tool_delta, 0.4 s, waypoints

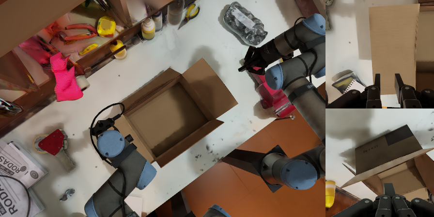R 323 1016 281, -55 80 -26, 22 -16 -96, 0. L -177 1017 -37, -10 99 -8, 82 13 56, 22. Camera 1373, 0 99 12, 100 0 0

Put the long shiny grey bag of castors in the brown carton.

R500500500500500500501 L497448496499501500522
